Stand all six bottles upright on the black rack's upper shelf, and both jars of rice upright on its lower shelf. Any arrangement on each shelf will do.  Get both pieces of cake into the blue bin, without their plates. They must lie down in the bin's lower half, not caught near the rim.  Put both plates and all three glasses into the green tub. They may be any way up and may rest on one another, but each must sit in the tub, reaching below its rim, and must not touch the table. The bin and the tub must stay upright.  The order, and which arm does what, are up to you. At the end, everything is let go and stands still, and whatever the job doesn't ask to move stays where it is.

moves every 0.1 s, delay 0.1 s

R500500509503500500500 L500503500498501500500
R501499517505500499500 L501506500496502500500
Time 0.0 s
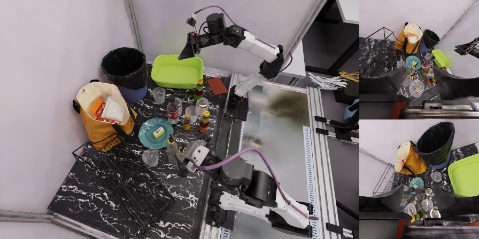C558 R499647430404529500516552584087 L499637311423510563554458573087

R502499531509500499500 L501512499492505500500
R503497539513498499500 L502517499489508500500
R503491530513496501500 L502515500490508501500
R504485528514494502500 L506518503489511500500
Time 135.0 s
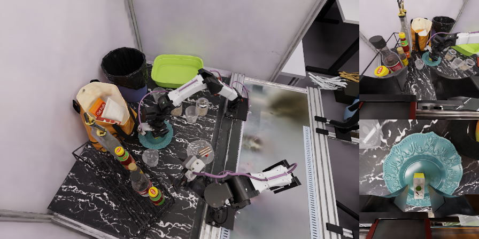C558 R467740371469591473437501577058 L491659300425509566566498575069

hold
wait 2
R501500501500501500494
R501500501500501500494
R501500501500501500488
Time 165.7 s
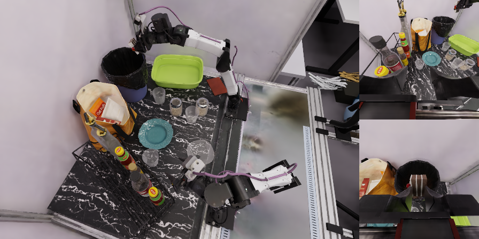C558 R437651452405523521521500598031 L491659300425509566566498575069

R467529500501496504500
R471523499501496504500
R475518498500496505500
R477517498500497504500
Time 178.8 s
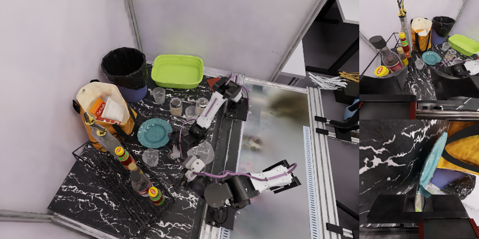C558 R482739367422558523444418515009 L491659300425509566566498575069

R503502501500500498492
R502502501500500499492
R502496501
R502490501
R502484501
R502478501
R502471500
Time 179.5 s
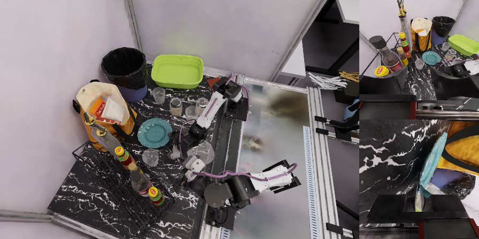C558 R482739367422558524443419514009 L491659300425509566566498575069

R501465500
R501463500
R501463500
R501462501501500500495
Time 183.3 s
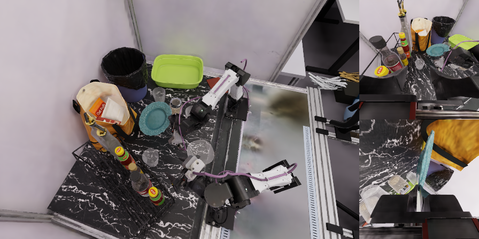C558 R484706377427561530435424497005 L491659300425509566566498575069

R512470546
R513464550496498499496
R516465548496496499496
R517473542496494497496
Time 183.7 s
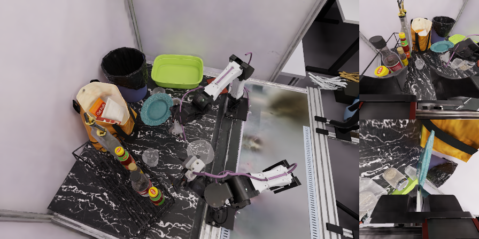C558 R487697392427561532436423502005 L491659300425509566566498575069

R512487524497493496496
R511494523496492495496
R513497525496492495496
R516497533494492496496
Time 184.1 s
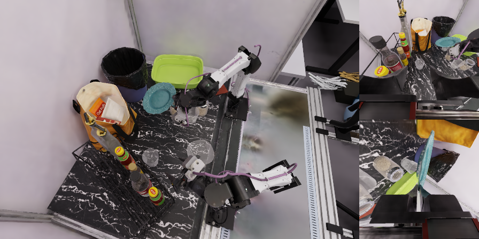C558 R491693402428563530435424502005 L491659300425509566566498575069

R512492525494493498496
R510491524494493501496
R509494522493492501496
R512501527493491499496
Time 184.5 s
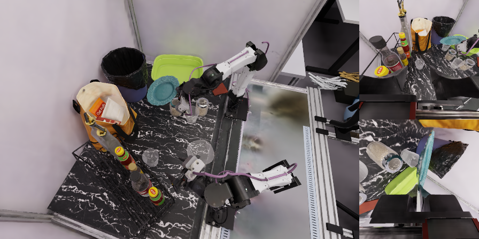C558 R495691414428564529435424505005 L491659300425509566566498575069

R508500519493492500496
R506497519493492502496
R505499518493492503496
R506502524492492503496
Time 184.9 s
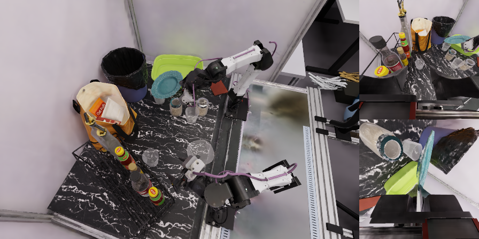C558 R500691425430565528434425508005 L491659300425509566566498575069

R503499517493492503496
R500498517493492505496
R497498516493492506496
R499503522492492507496
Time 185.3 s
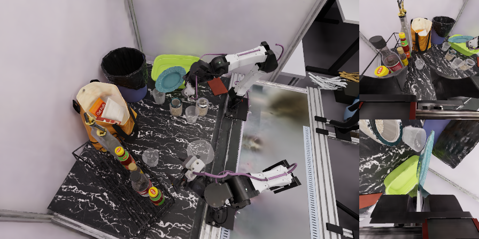C558 R504693437431567529434426513005 L491659300425509566566498575069

R497500515494492507496
R494498515494492508496
R489496515494491509496
R488498522494491511496
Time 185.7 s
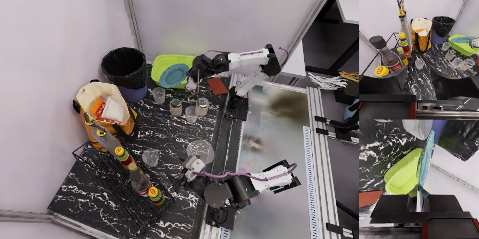C558 R508696448433568530434427518005 L491659300425509566566498575069

R488496515495492510496
R487496514496491511496
R482494514496489512496
R481496523496489513496
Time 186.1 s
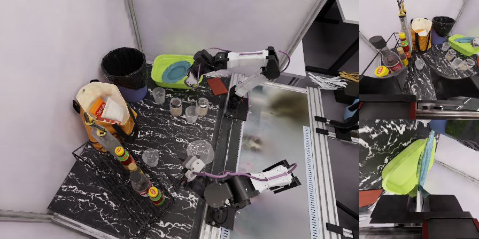C558 R511699458434568531435427523005 L491659300425509566566498575069

R482494517498490512496
R478498517498488511496
R475501516498486511496
R473504523497486512496
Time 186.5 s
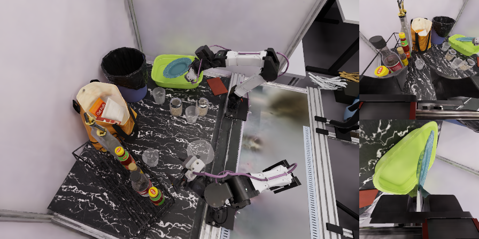C558 R512702469434568532437427527005 L491659300425509566566498575069

R476500517499487512496
R474500515500485512496
R470501514500483513496
R467502515499482513496
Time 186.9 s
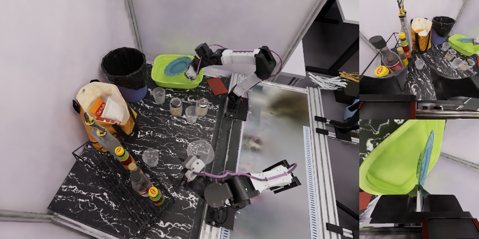C558 R512707479435569532437428529005 L491659300425509566566498575069

R469510517499482511496
R470512513501481510496
R469514504502481511496
R470513496502481511496
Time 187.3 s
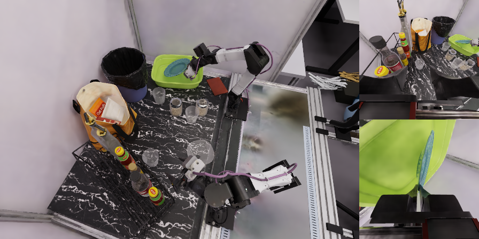C558 R511718488437572528434431529005 L491659300425509566566498575069

R472507491502483512496
R474504489501484513496
R475501490501486514496
R477503489500487513496
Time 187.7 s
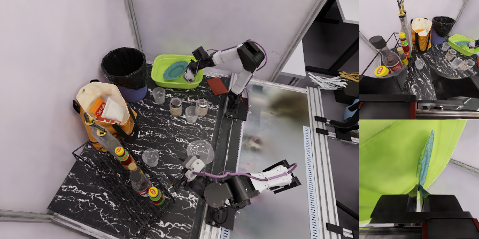C558 R510724488435571528434429525005 L491659300425509566566498575069

R479503488499487511496
R481504487498487510496
R483505485497488509496
R485507484496488508496
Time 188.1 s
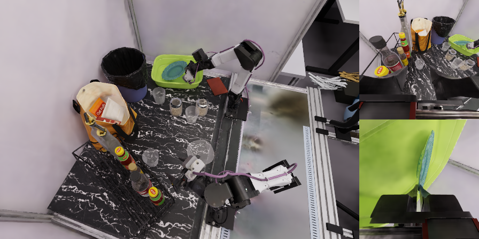C558 R508726489433568529436427522005 L491659300425509566566498575069

R486508483496488507496
R487510483495488507496
R488509482495488506496
R488508481495488506496
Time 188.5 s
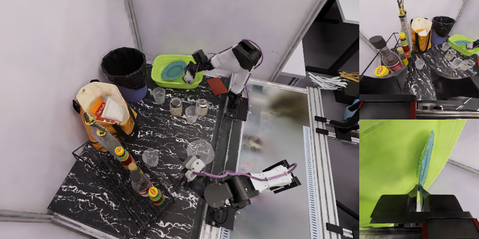C558 R507727490431566530437425521005 L491659300425509566566498575069

R489506481494488505496
R490506481494488505496
R490506481494488505496
R490506480494488505496
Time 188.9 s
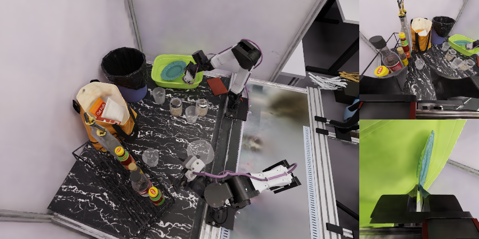C558 R507727490431566530437425520005 L491659300425509566566498575069

R490505481494489504496
R490505481494489504496
R491504482493491503496
R492503484494492503496
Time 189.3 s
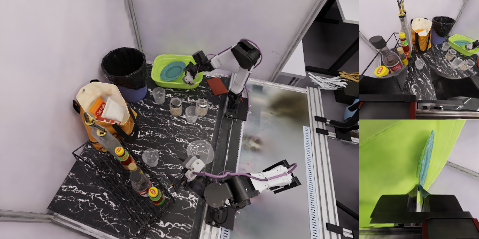C558 R506728489428564526438423518005 L491659300425509566566498575069

R494503487495494502496
R497503490496496501496
R498502494497497500496
R500502497
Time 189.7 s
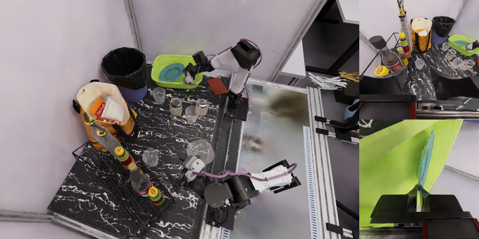C558 R504728486425563520439423518005 L491659300425509566566498575069

R501501499
hold
hold
hold
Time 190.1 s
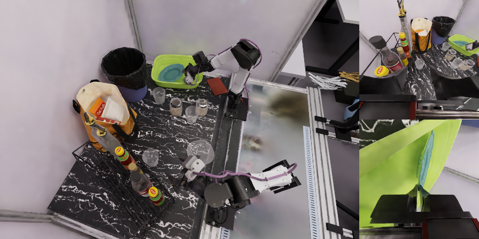C558 R504728486425563519439423517005 L491659300425509566566498575069

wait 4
R501501500499501499528
R501501500499501499528
R501500501500501500525
R498495504502501502500
R496492506503501503500
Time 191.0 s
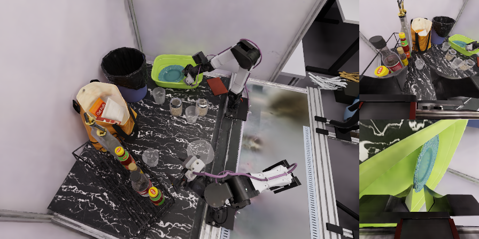C558 R506730484427567517436426520032 L491659300425509566566498575069

R495492505503501503500
R496492505503501503500
R502487503503501503500
R508483501503501503500
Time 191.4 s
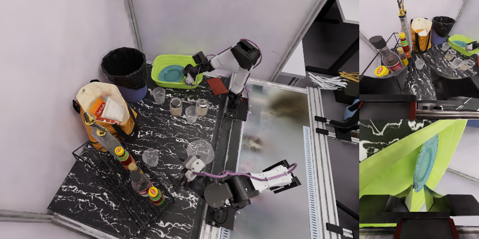C558 R505730485427566517437425519032 L491659300425509566566498575069

R518476496502501502500
R527471491501502500500
R527478483496505495500
R523492475490507489500
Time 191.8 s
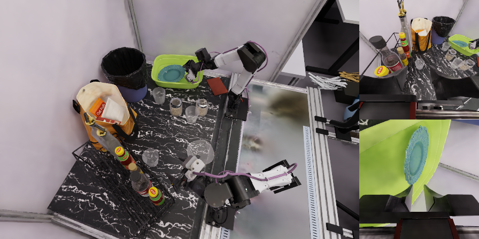C558 R508716486422558524444419515032 L491659300425509566566498575069

R517504463482510483500
R512503454476512480500
R511498448475512480500
R514498448476512480500
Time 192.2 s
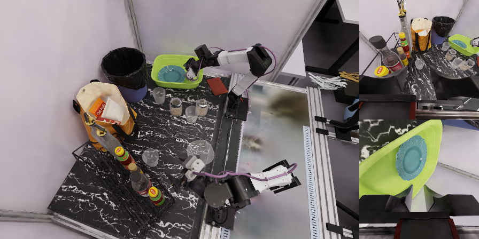C558 R506710476429568519437427527032 L491659300425509566566498575069

R519505454478512480500
R521510453478511479500
R520510452479510479500
R517508451480509480500
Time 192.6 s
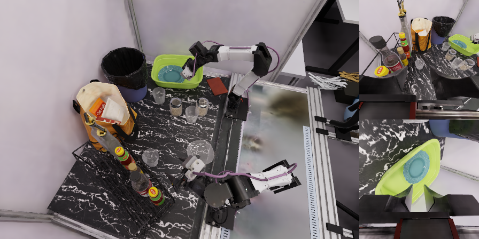C558 R505705463437577511433439542032 L491659300425509566566498575069

R516509449480508479500
R517510449481508478500
R517510449482508477500
R517510448483507477500
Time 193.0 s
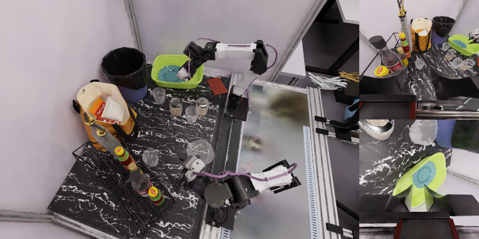C558 R503702448446584500428454552032 L491659300425509566566498575069

R518510448484507476500
R519510449485507476500
R520510463489507480500
R521511462489506480500
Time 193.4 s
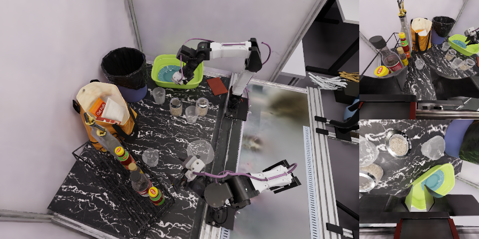C558 R501701434457590490424470558032 L491659300425509566566498575069

R521511459489506479500
R517509450488505478500
R517509460490504481500
R520511461490505479500
